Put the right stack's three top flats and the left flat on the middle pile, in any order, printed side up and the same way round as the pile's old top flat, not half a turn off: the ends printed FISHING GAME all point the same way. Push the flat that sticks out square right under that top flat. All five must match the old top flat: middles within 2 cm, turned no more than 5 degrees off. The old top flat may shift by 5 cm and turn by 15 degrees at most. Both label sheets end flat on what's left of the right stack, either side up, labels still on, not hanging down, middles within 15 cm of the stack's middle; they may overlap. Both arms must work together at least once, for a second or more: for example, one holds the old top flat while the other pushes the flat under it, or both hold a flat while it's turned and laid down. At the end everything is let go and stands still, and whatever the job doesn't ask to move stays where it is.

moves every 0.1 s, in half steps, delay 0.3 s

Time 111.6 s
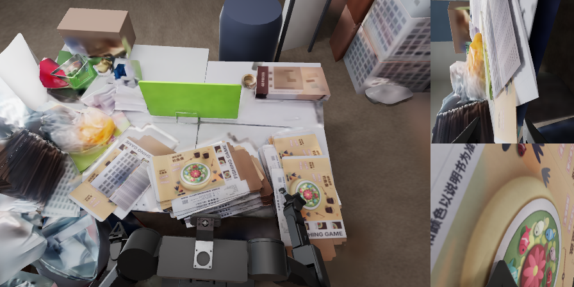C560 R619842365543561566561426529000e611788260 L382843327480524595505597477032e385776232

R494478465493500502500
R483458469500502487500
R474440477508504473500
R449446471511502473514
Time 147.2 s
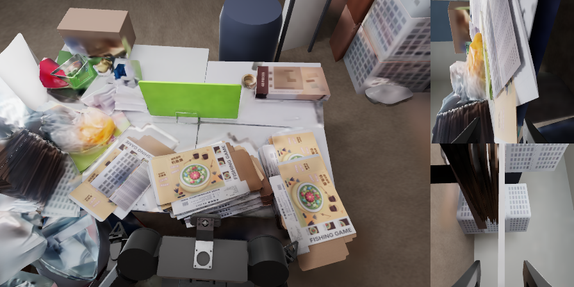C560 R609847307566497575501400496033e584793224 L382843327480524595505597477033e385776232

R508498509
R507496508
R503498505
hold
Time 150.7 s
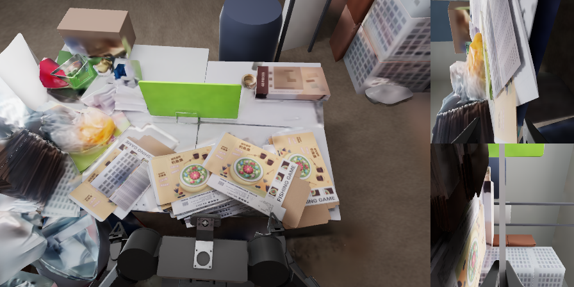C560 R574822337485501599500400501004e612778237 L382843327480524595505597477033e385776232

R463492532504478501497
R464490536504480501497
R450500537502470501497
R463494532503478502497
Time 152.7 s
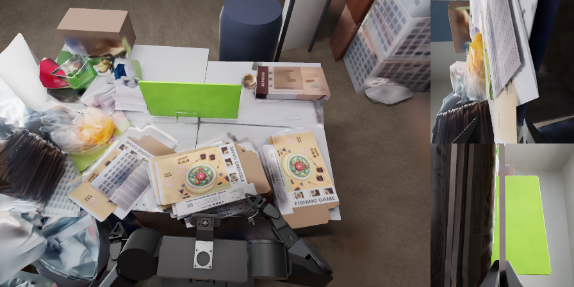C560 R545825362424502564498400501004e613786273 L382843327480524595505597477033e385776232

R479492507502498507497
R482492504502500507497
R482490504503500505497
R480488502503500505497
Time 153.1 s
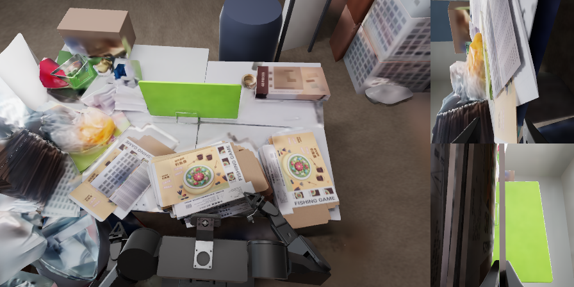C560 R543825363421502562498400500004e612787275 L382843327480524595505597477033e385776232

R480488502503500505497
R484488500
R490490500
R494492501
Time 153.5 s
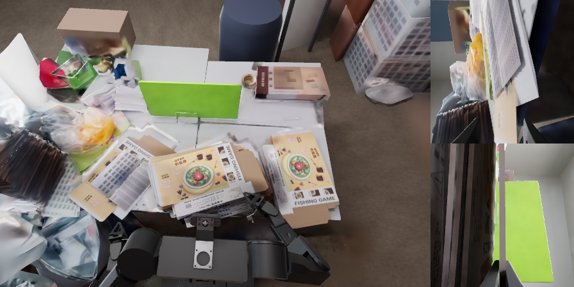C560 R543825363421502562498400500004e612788275 L382843327480524595505597477033e385776232

R497496500
R497496500
hold
hold
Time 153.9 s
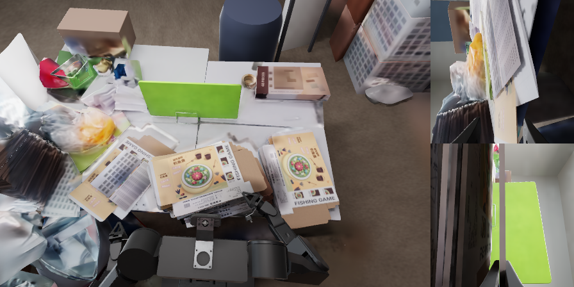C560 R541825363421500562500400500004e611788275 L382843327480524595505597477033e385776232

hold
hold
hold
R499508502495502496497 L503520510513502503500
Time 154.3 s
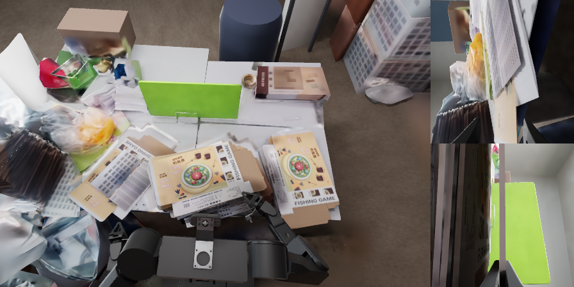C560 R541824363421499561500400499004e611788275 L382843327480524595505597477033e386777233

R499514504492504491497 L502542520526502505500
R497502500486502482522 L496574522525496504500
R497488500481498475522 L499580517520496503500
R501482496484494472531 L490564520510494503500
R508488496483496469516 L487552530502494501500
R502502494479496471514 L489528540
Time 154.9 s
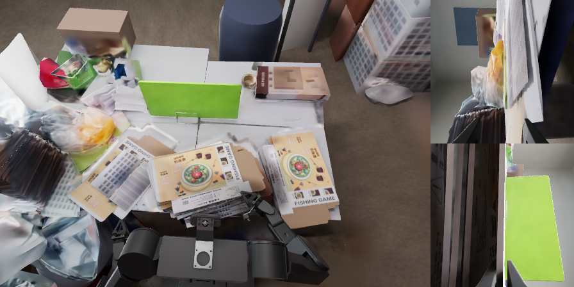C560 R539826365424511564494401509015e612787276 L384847332484503599501600498033e392788239

R501504493481496472507 L491518547
R504506498481498472510 L495510542
R505506497479496471507 L495506532
R525502481489496481500 L498506516
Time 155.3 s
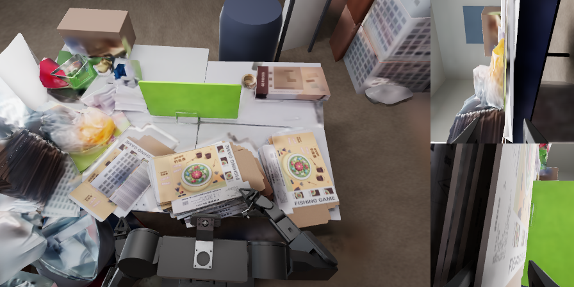C560 R538825365427534560475406523042e617781280 L381854338482499598500600501033e397796249

R546498467499498494500 L499506504
R565516452495502493500 L499506502499500502467
R571524449492504494500 L499506502500498500467
R559490460495502496500 L500506503500500500480
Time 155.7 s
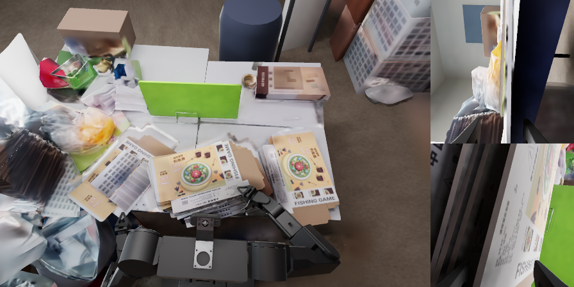C560 R538823365431547555463412528050e620776283 L381854343482498598500600502033e397797253

R556472465495502493500 L502504504500500500494
R540476478498502493500 L501502506500500500494
R534482479494512495492 L502500504500500500493
R533488475488520499492
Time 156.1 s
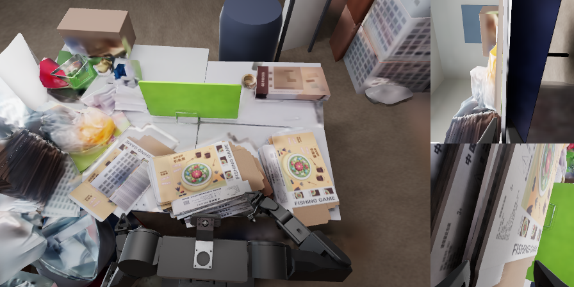C560 R547822358432548555463412530050e625769277 L380855343482499598500600501007e397798253

R528490474492512497495
R530494481492516497490
R530498481488522499490
R530500475490518497494
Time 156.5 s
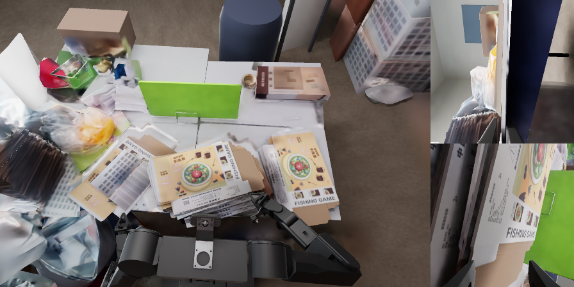C560 R551817356436548559466413535042e629763274 L380855343481499598500600501007e397798254

R524502483492508497500
R522504484492508497490
R527504485492512497490
R526502483492512497495
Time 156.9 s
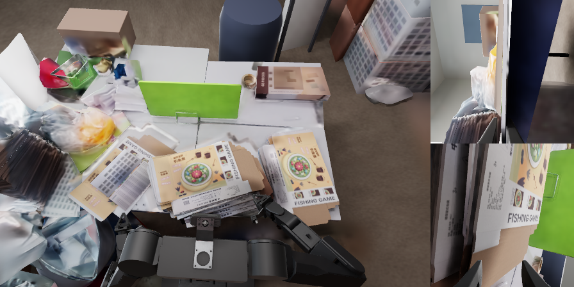C560 R554814353443550566472413542031e630760270 L380855344481499598500600501007e397798254

R526504483492514497500
R525502484492514497500
R520506485492506497500
R516508490495500496500
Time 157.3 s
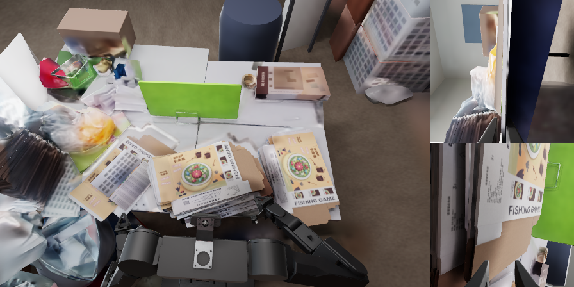C560 R556812352448551569477414546020e631758268 L380855344481499598500600501007e397798254

R519512492495500493500
R519512492495502493500
R518512494497502495500
R516512492495500496500
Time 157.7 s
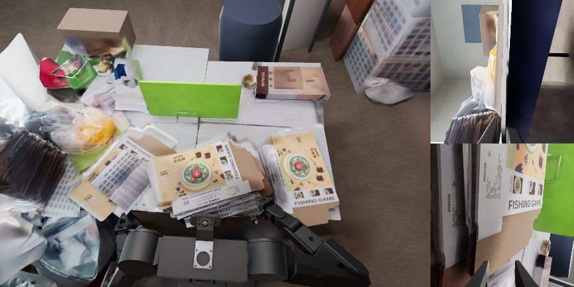C560 R556811351450551570480415548020e631757267 L380855344481499598500600501007e397798254

R513512493
R511506499
R507506501
R504504501
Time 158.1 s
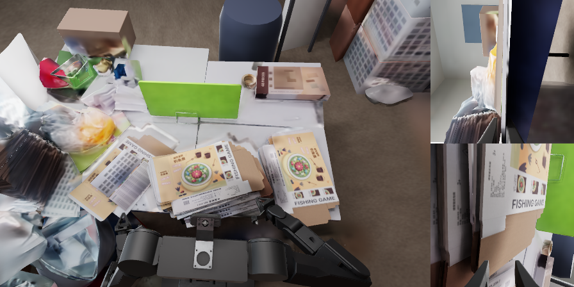C560 R557812350451553569479415549020e632756267 L380855344481499598500600501007e397798254

R504504501
hold
hold
hold
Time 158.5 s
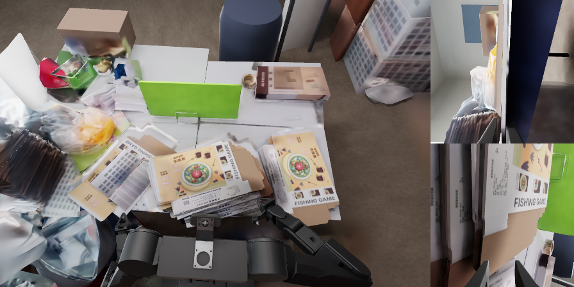C560 R558812350451553569478416550020e632755267 L380855344481499598500600501007e397798254

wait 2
L500488500
L500476500503500500493
L500464500
L497458498506502502493
L487462520506500502493
L477468543506496502493
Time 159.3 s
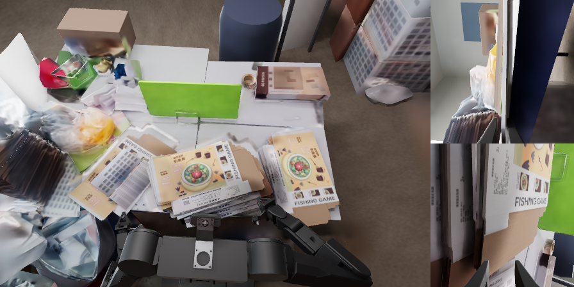C560 R558813350452553569478416550020e632755267 L381854344480500598501600501007e397797253

L466470563508494503493
L461470569508494503493
L455476564506492502493
L453480557505490504493
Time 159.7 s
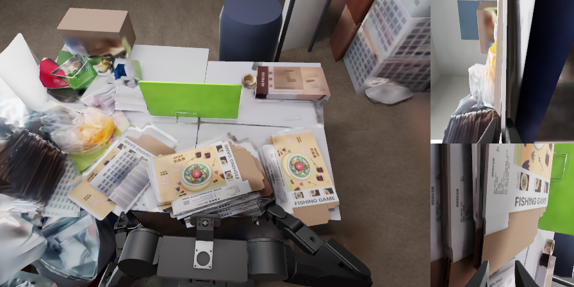C560 R558813350452554569478416550020e632755267 L379852346479501598501600499007e395796253

L458454544505490504493
L467428533503494502493
L482388519508502503493
L497368510509504505493
